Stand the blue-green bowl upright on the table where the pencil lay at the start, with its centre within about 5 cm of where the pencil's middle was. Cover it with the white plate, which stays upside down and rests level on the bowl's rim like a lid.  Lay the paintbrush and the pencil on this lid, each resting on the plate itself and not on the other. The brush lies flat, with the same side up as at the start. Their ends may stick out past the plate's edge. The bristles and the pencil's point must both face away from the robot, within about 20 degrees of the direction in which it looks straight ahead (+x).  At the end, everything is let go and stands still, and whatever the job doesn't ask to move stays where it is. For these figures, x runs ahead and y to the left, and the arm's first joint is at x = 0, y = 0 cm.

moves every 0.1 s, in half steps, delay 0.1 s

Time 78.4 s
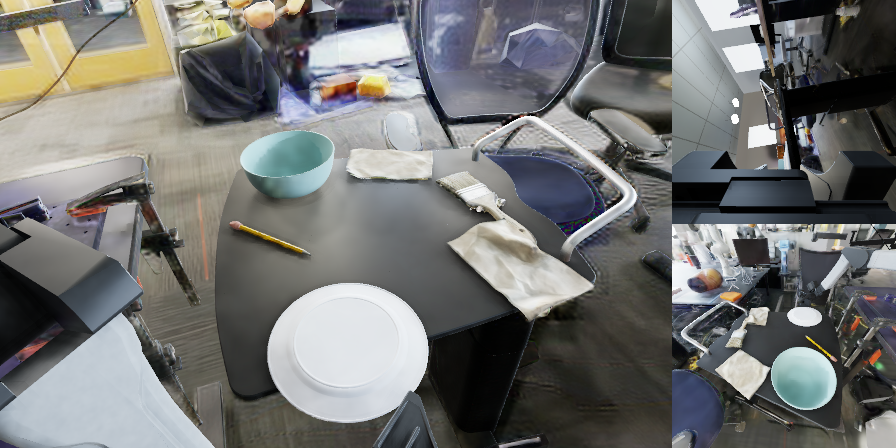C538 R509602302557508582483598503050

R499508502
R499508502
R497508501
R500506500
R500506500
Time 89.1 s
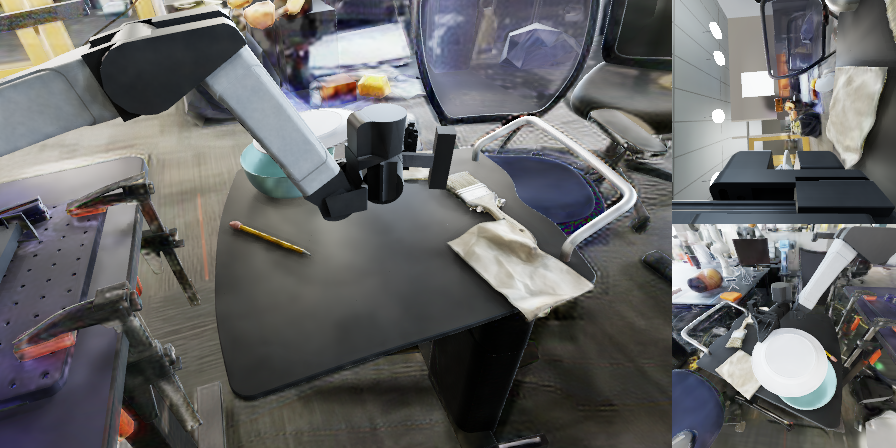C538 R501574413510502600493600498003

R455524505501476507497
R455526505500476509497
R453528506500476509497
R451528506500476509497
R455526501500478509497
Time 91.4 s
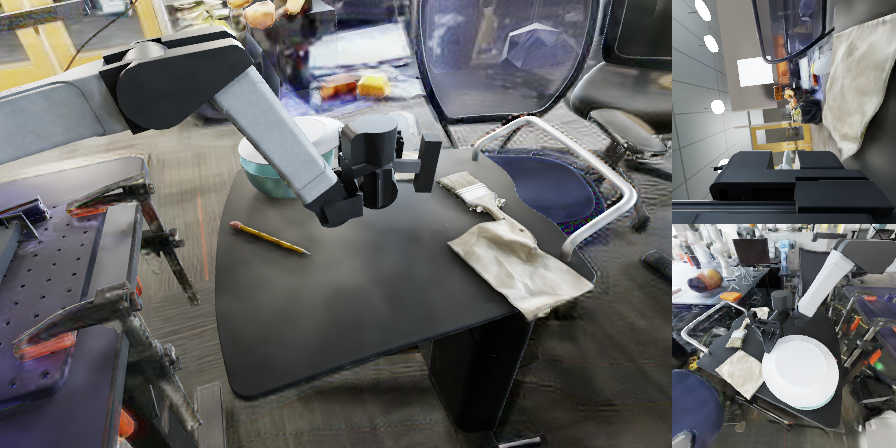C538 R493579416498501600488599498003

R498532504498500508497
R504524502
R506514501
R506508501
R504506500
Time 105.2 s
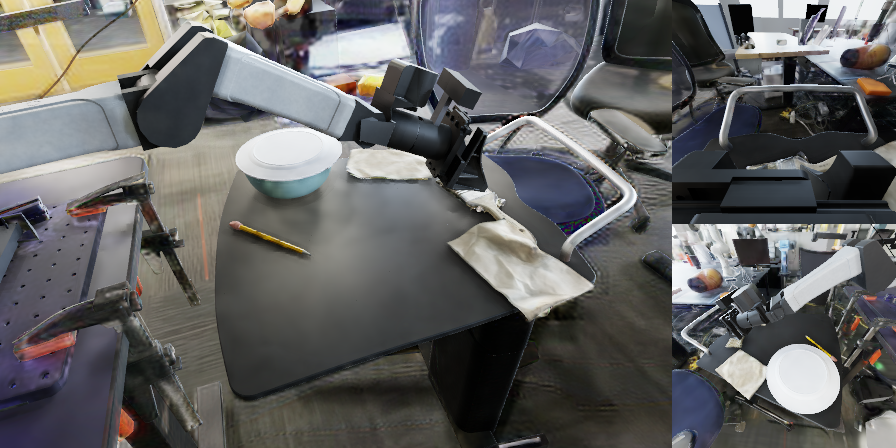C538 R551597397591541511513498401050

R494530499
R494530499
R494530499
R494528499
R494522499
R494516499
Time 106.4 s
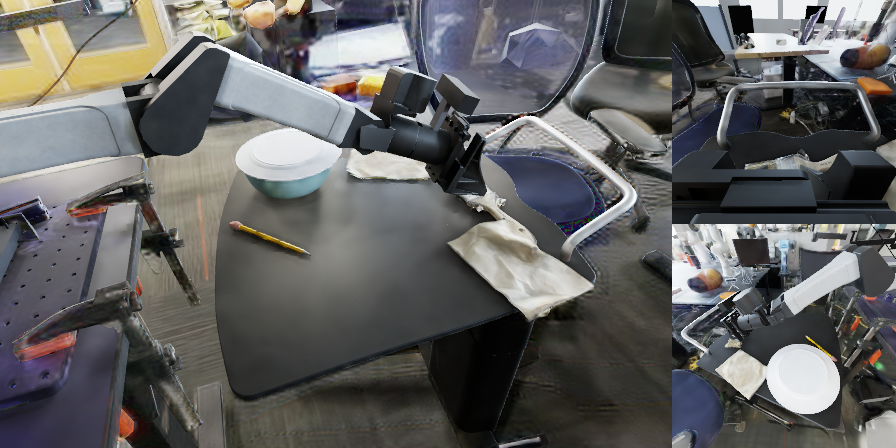C538 R551599397591540511513499401050

R495514497
R495514497
R495514497
R493514497
R493514497497498505500
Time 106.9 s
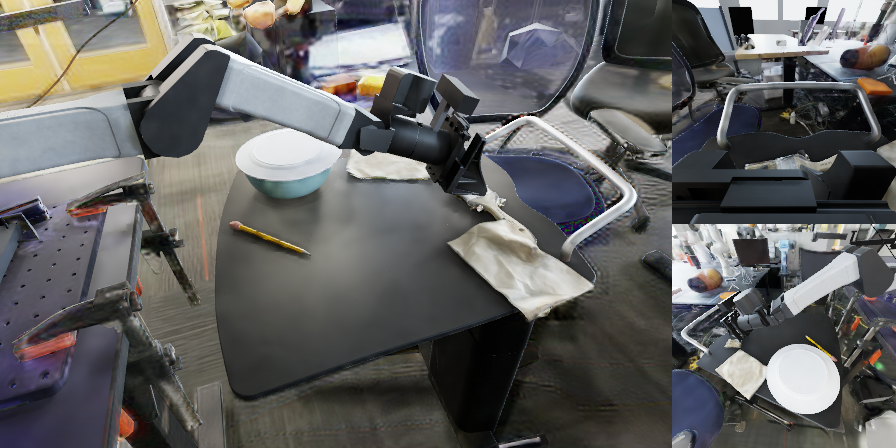C538 R551599397591539511513499401050

R493514497497498505500
R488514492495488515500
R484514488493478525500
R474514485490464535500
R463514485487456542500
R453514482482450542500
R448514480481448540500
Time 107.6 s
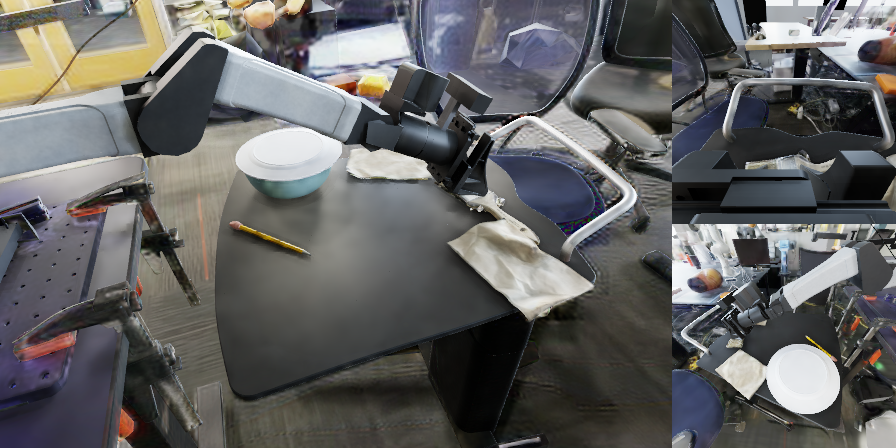C538 R550599397585548523526500404050

R443514480479444534500
R441516479481442531500
R440514478484442524500
R438516477486444520500
R436516481488446516500
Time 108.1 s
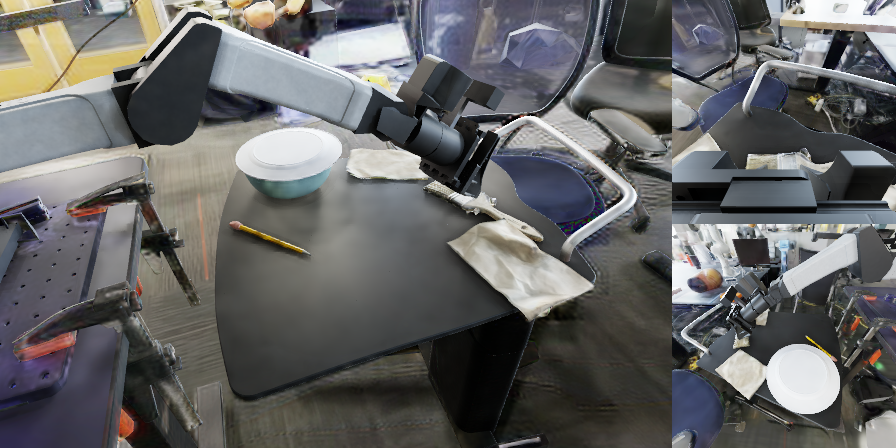C538 R545599395568560544555499416050

R438514486490448511500
R437514492491454509500
R438514495491460509500
R441514499491468509500
R442514497491476509500
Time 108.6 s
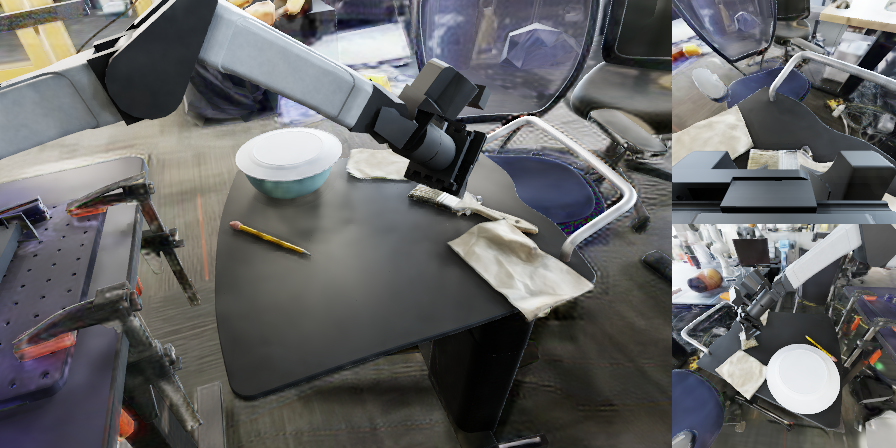C538 R538599394553562558575498434050

R439514498490482511500
R440514500490486511500
R440514505490490511500
R439514507490492511500
R438514510490492511500
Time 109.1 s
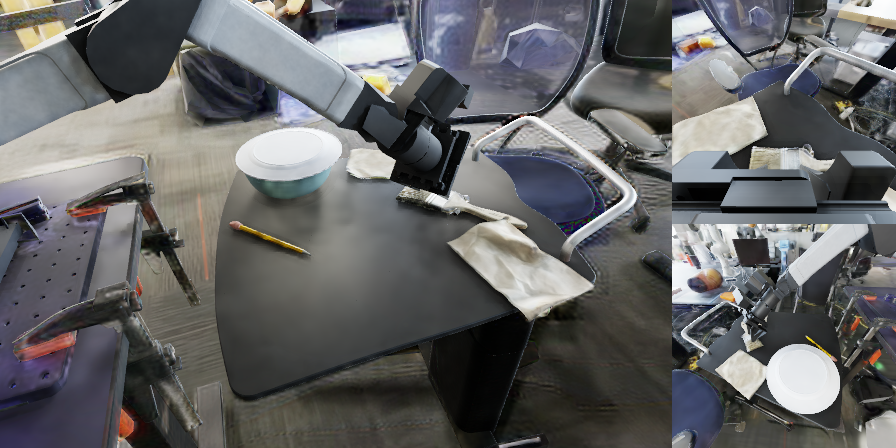C538 R531599394547564561581498441050

R438514510490492511500
R439514511489492510500
R438514510489492510500
R438514510489492510500
R437514508489494510500
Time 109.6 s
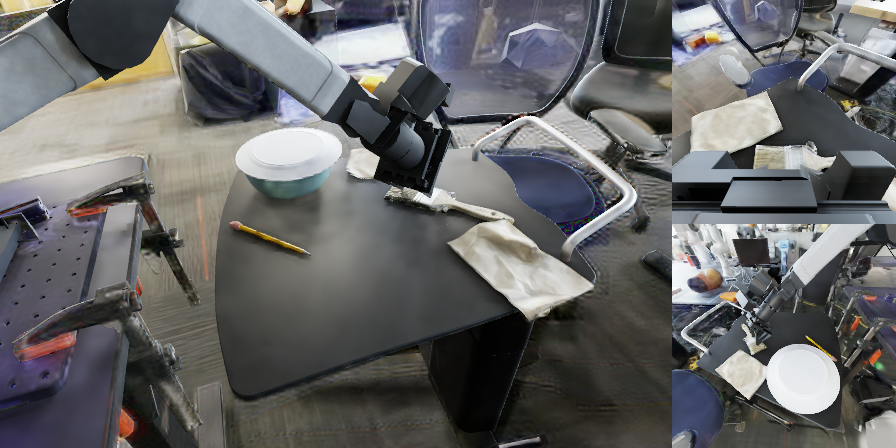C538 R524599396543565562583499444049

R442512506489494510500
R448512502489496508500
R458512500489496508500
R466510497489498508500
R471510495491498509500
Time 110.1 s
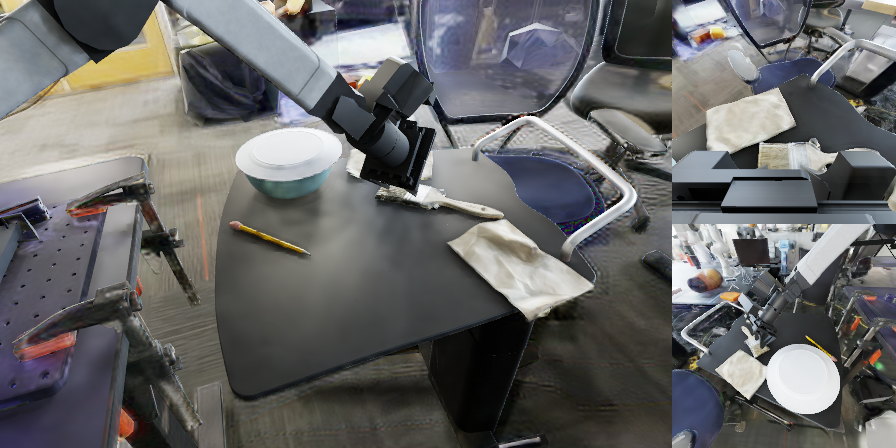C538 R519599397541567562585498447049

R471510495491500509500
R475498497493500506500
R480484500494500504500
R488470503496500500500
R500456504497500496500
R516434508502504492500
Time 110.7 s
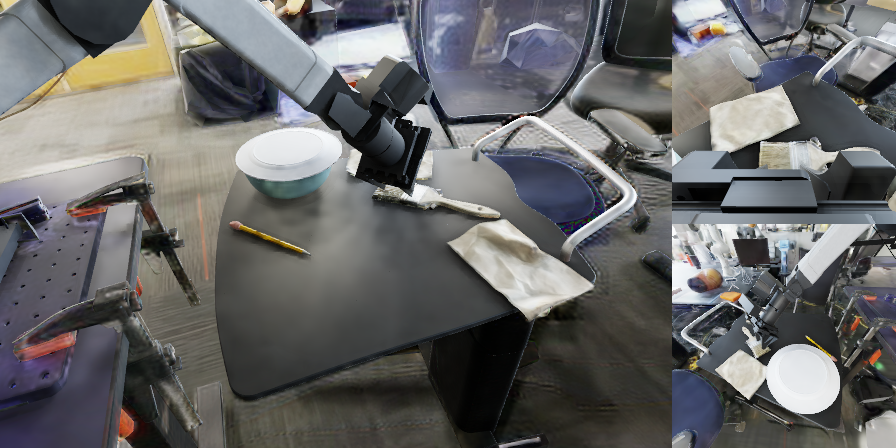C538 R517599397539569561585498447050

R535414510505508489500
R567414512507524486500
R598416513508538484500
R603416516510536478500
R610426515512540475500
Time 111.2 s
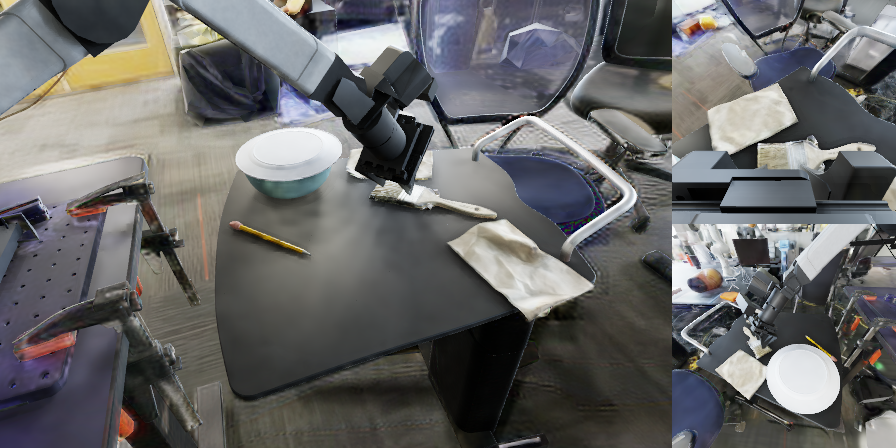C538 R519597397541572556581500441050

R600440508513540477500
R591444508512536479500
R587440508513534477460
R584432509514532476460
R589424513515528472464
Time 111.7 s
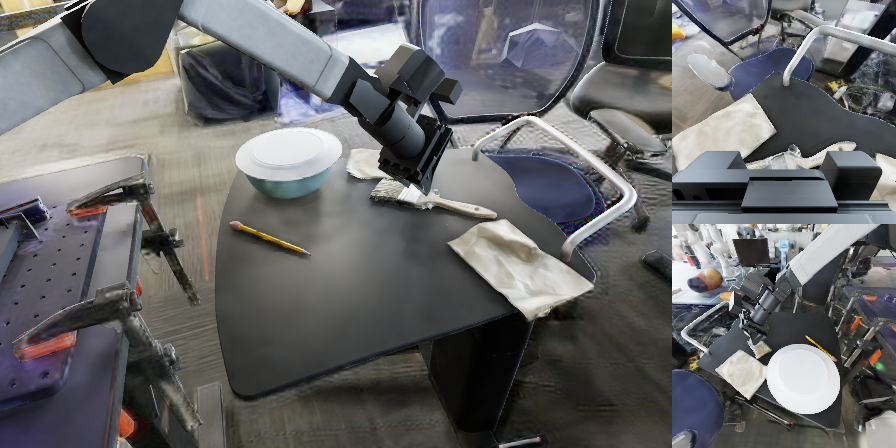C538 R526599397550573546568499427026

R584424513515524472485
R579426511515522474500
R576426512515522474500
R576424512515522474500
R578424513515522472500
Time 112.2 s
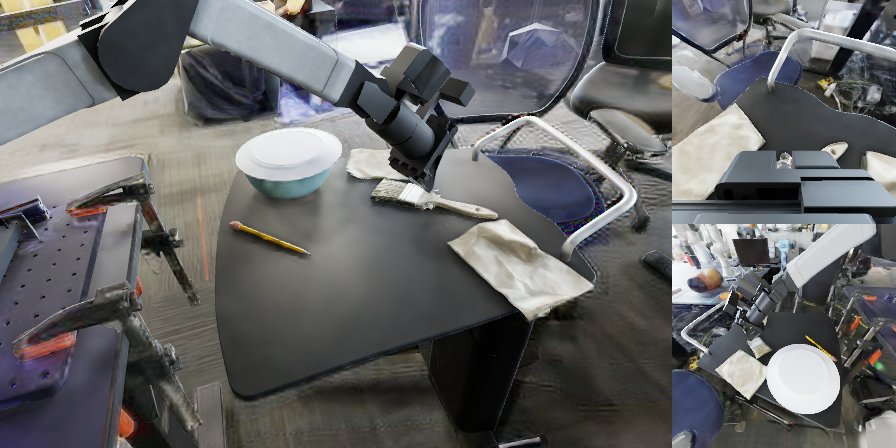C538 R531599397557572541559499419000

R572424512515520472500
R565424513515514474500
R559424515515510474500
R559424515513508473500
R559424515513508473500
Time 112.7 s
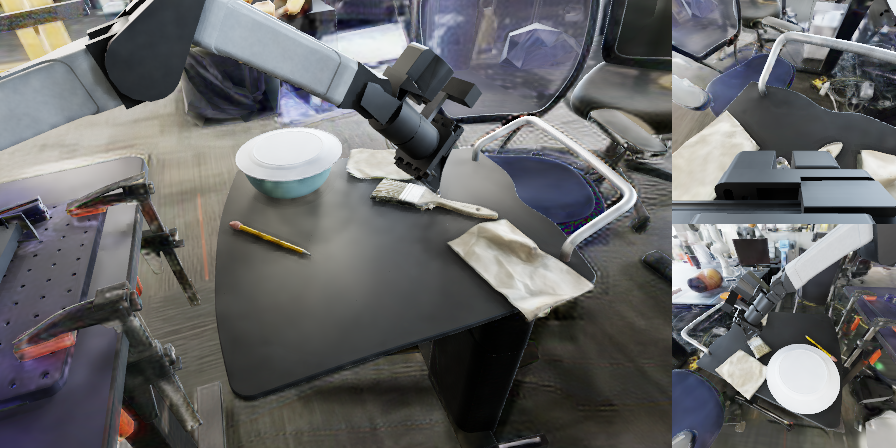C538 R533599396560571537553500415000

R559424515513506473500
R555426515512504475500
R547438513510502478500
R533454509509502482500
R522468506506502487500
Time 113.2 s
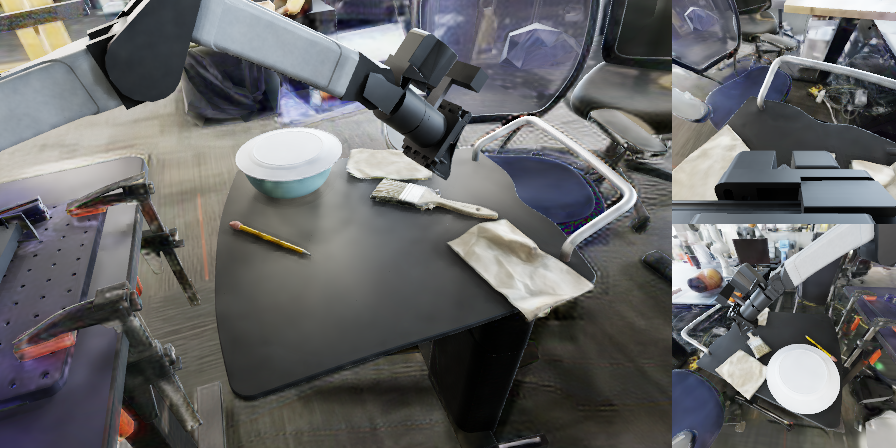C538 R538594398565565538551498414000

R512480503503500493500
R504488502
R498492499
R498494499
R498494499
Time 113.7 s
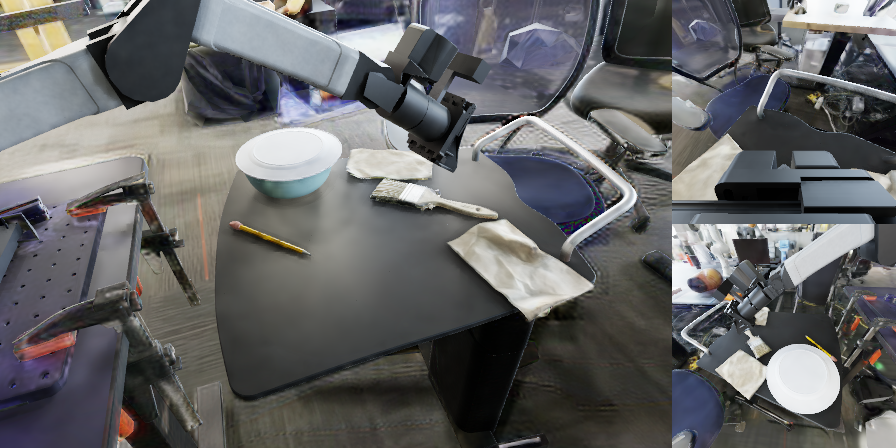C538 R540592399568562539551498414000

R500490500
R500488500
R500490500
R500490500
R500490500
R500494500
hold
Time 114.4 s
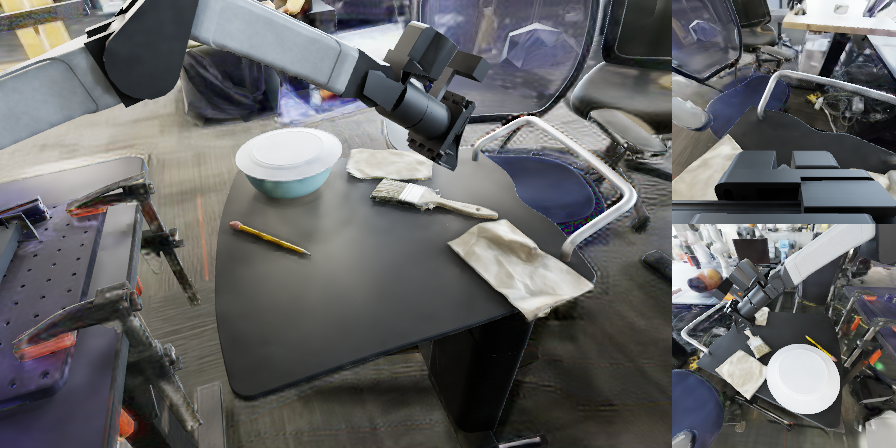C538 R540590399569561539551498414000

R496506498
R496506498
R496506498
R498506499
R498504499
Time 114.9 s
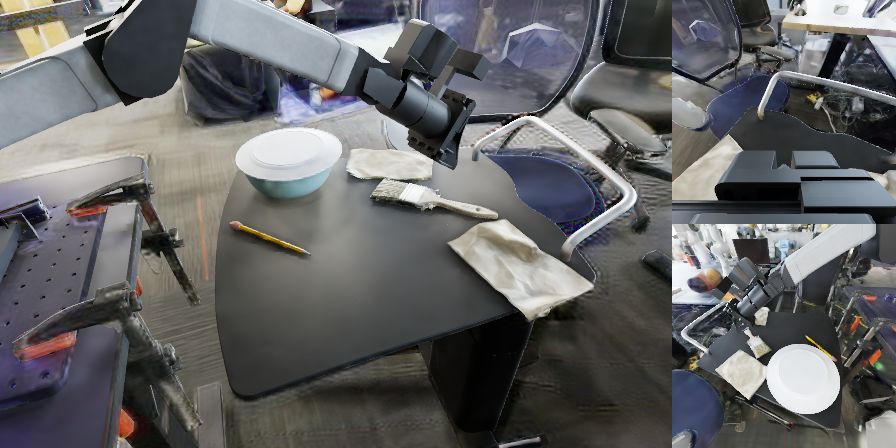C538 R540590399569561539551498414000

hold
R501512498500502500500
R501522498500504500500
R502532496503506499500
R502540496503506499500
R502550496503508499500
R502552496503508499500
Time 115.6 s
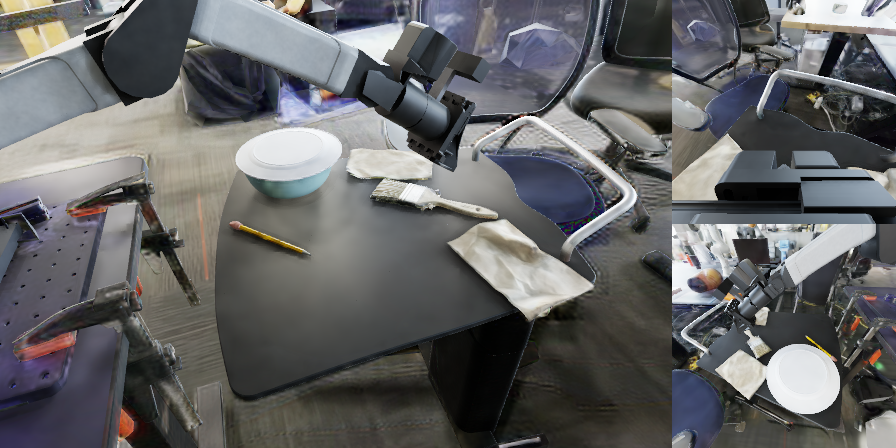C538 R540591399569561538550498413000

R501554498503506499500
R497564496502506501500
R494574495501506503500
R490582493500506504500
R488580492499506506500
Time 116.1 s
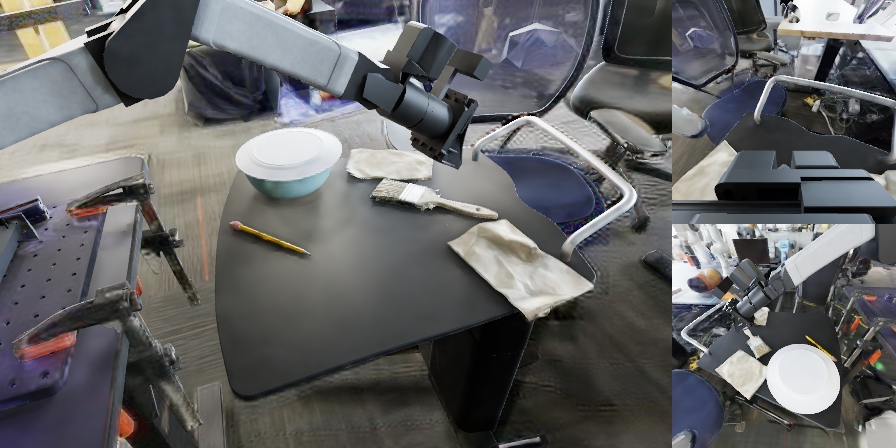C538 R542590399572558538547498412000

R487578494499506506500
R490576493500506504500
R489572495
R491566496
R489562495
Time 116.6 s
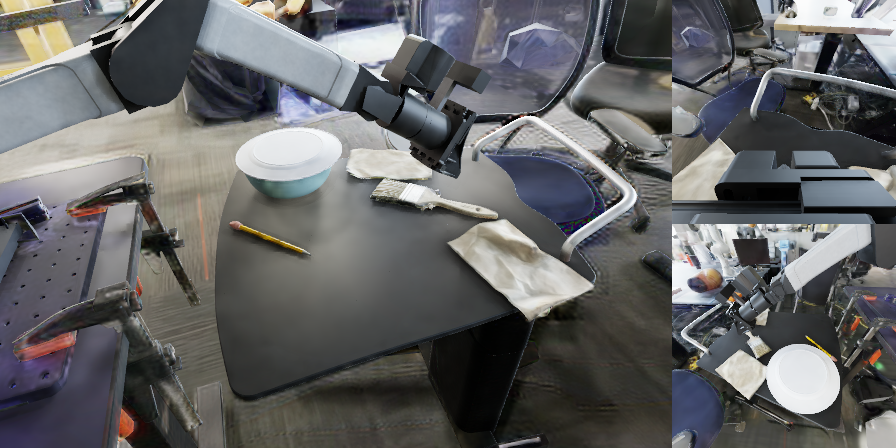C538 R542594398572559536546498411000

R491560496
R489560495
R489560495
R487556494
R491540496
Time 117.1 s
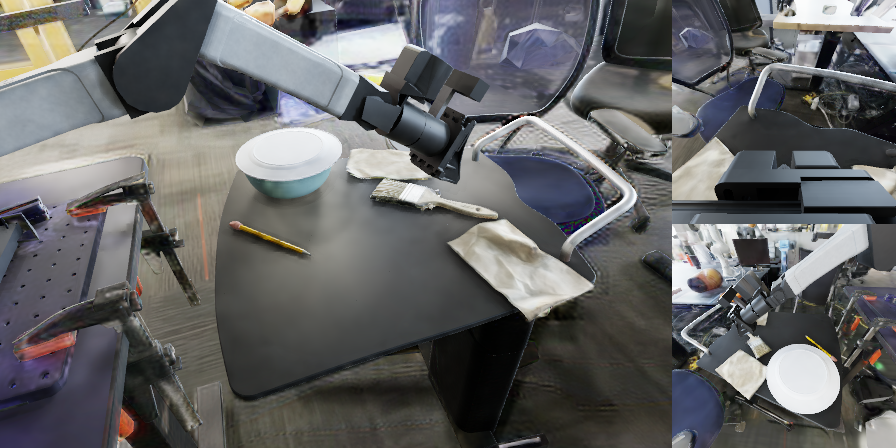C538 R541598398573559535545499411000

R496514498
R500500500500500500500
R500500500
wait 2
R493498497
R488494492
R476496489497500507500
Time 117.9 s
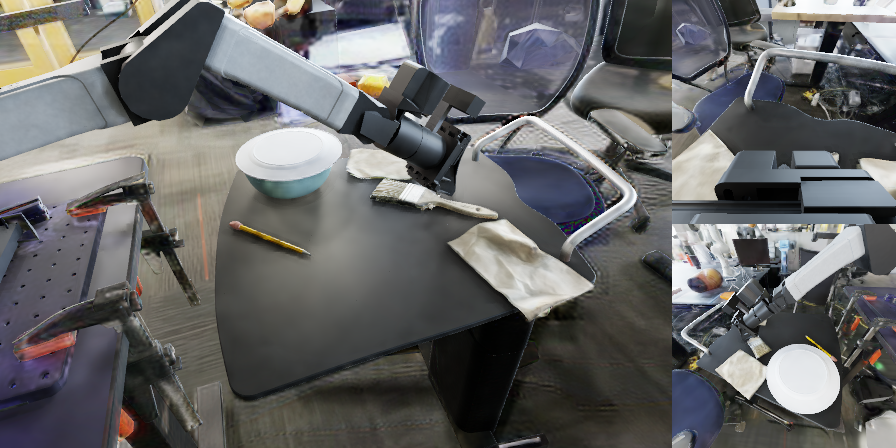C538 R540602397572560535544499410000

R466496488493500514500
R453496487488500525500
R447496486485500533500
R441498485483500536500
R434498484482500538500
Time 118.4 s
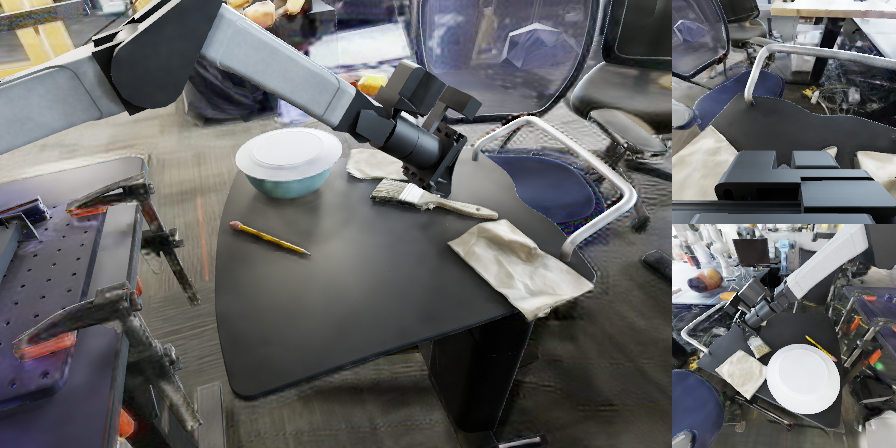C538 R538602396570563534544499410000

R430498485481498540500
R427498485481498540500
R423496486481498540500
R419496484480498542500
R414498477479498543500
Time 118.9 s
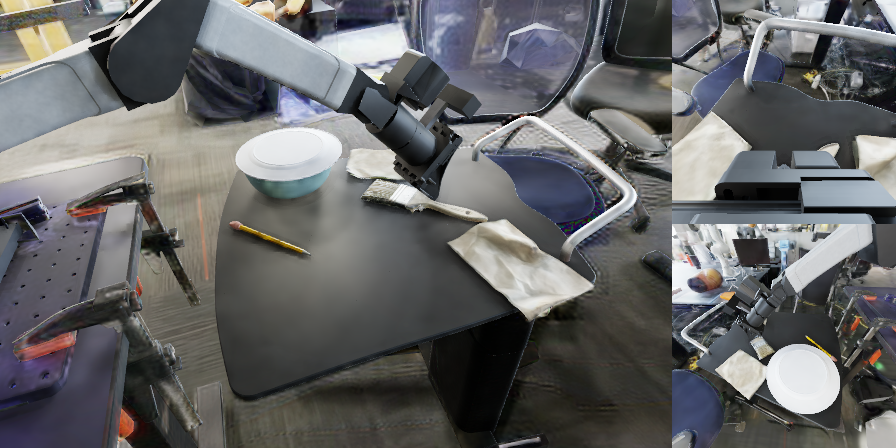C538 R532602394561574528543499410000

R413498470479498543500
R417496461480498542500
R417496452480498542500
R418496448481498540500
R420496444482498538500
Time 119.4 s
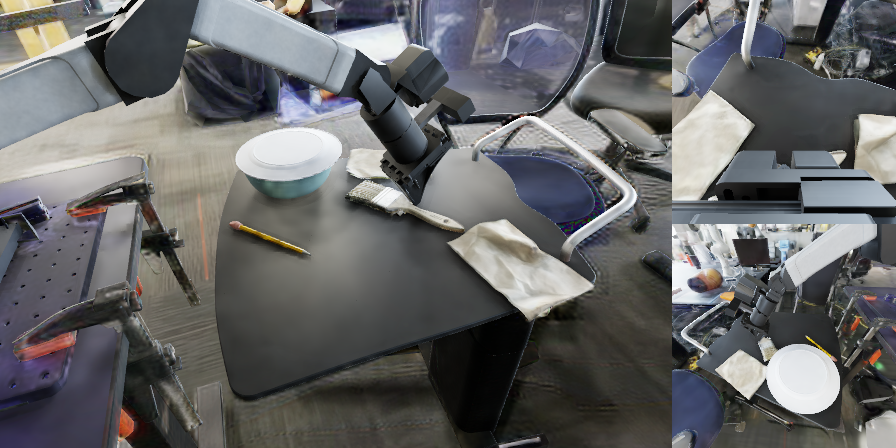C538 R523602391549584522544499410000

R427496448484498534500
R435496450485498531500
R449494458488498525500
R455494463490498522500
R460494468491496520500
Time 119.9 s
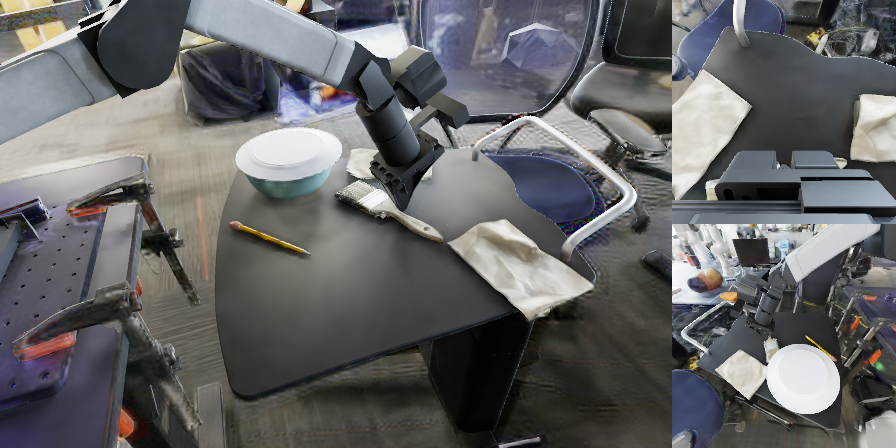C538 R518602387541589519544499410000

R461494470491496518500
R469480472492498516500
R474466475494498513500
R486450482497498507500
R499436493500498500500
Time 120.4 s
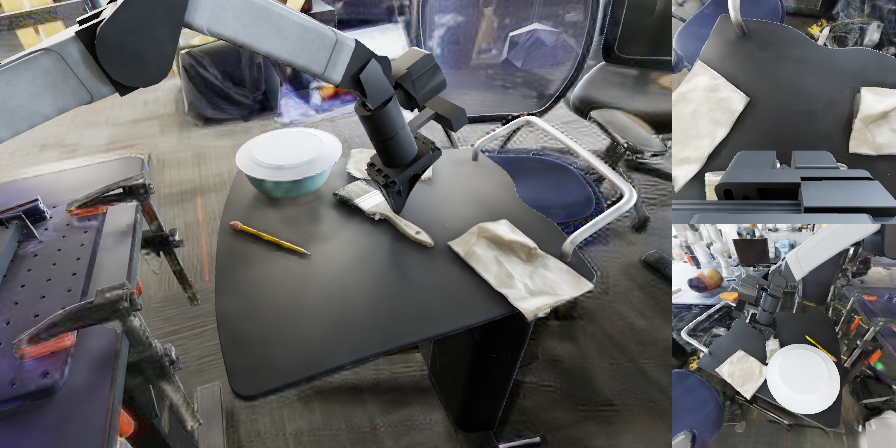C538 R515602385537592517544499410000

R512420499501494494500
R524406505502490487500
R526406501496474485500
R524412496492462485500
R519424492486452487500
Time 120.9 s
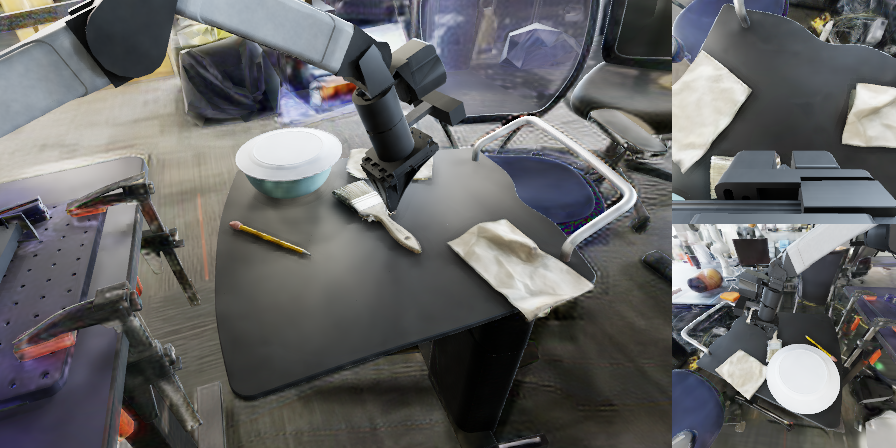C538 R513598383533593515549496413000

R517434488484448488500
R514438489483444490540
R518438491483442490540
R519436493483442490533
R521434497485440489511
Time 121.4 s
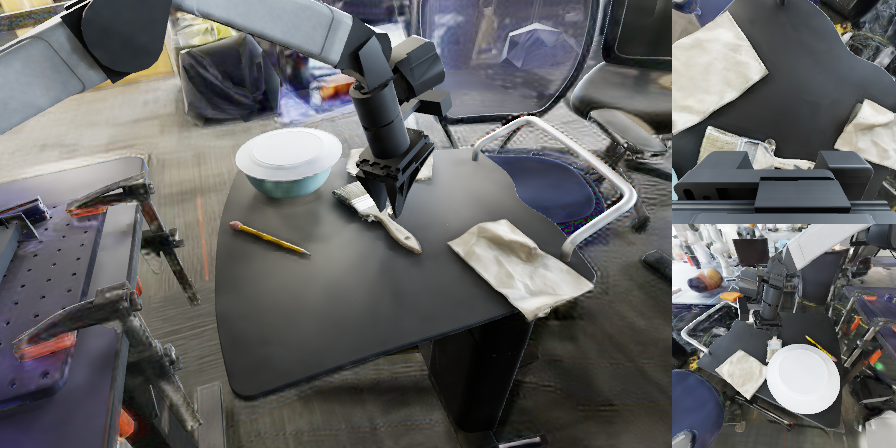C538 R512597379528595513573488433036

R525436499485440489500
R523438502487438490500
R524438505487438490500
R524442505489438490500
R525444507488438492500
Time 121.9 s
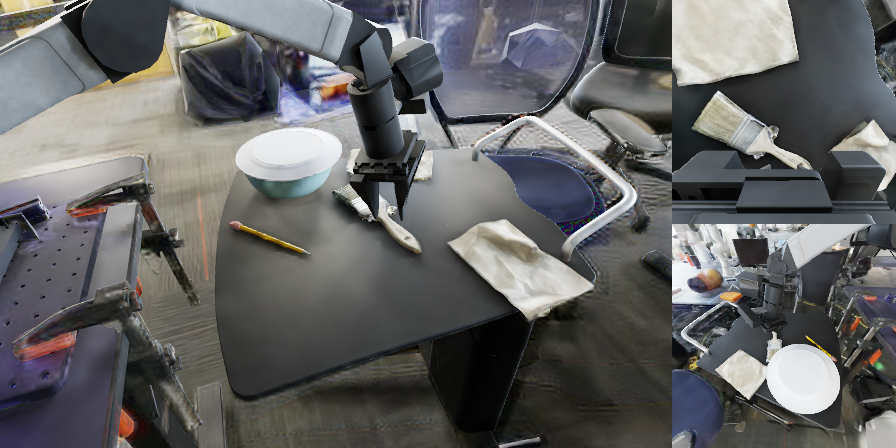C538 R512596375522597510591484463040

R526444510491438491500
R525446512491438491500
R518458509489438495500
R513460510490438498500
R514460513490438498500
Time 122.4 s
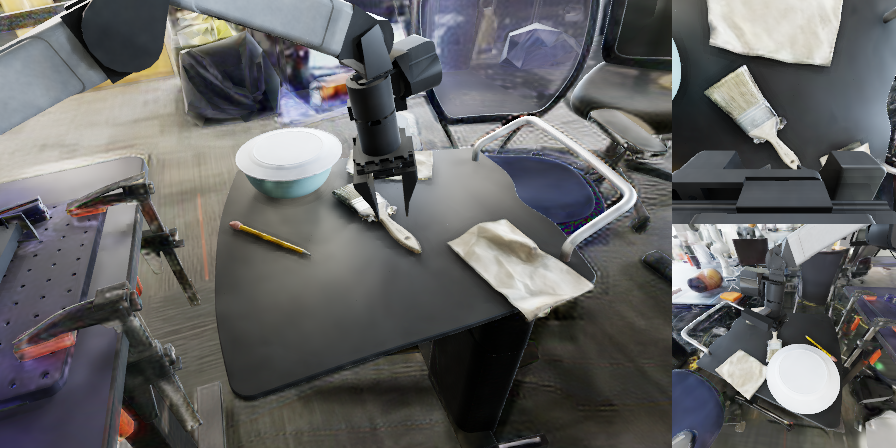C538 R513594373517598508599484498040

R516460518493436497500
R517462521493436497500
R516464523495436497500
R515464525494436499500
R513466528496436500500
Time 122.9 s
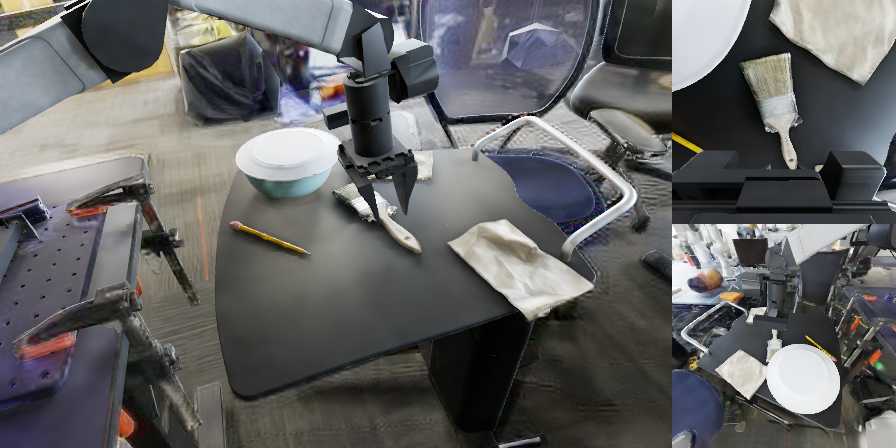C538 R512593372510599505594489533040

R510470529496436500500
R504484524497452501500
R500490520499468502500
R502490519503482499500
R504490520504488497500
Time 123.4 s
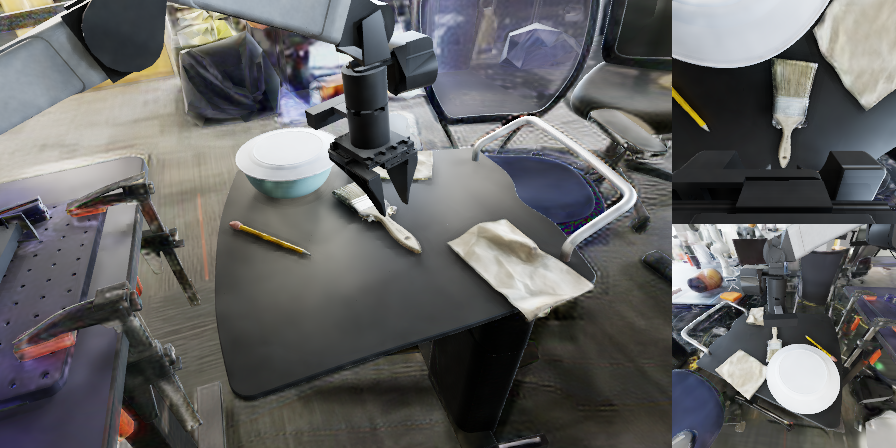C538 R513590373506600504582493557040

R504490520504492497500
R504490520505494498500
R505490518505494498500
R507490514504496497500
R507490508
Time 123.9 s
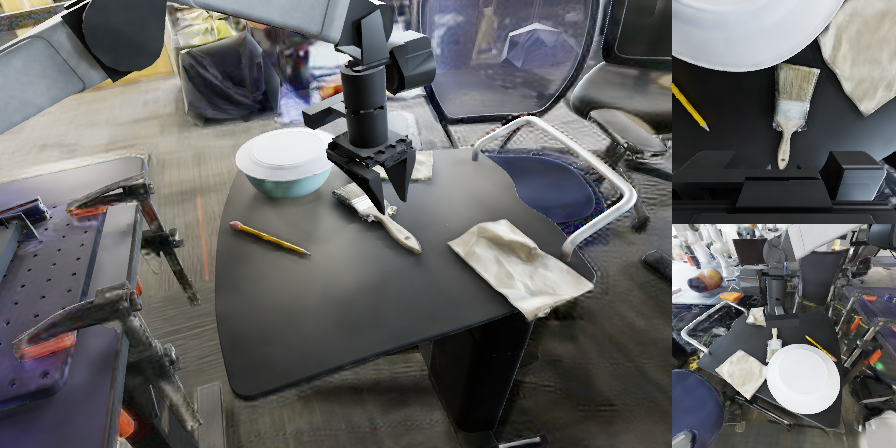C538 R513590375506600505579492561040

R506490505
R504494502
R504496502
R504496502
R502496501
hold
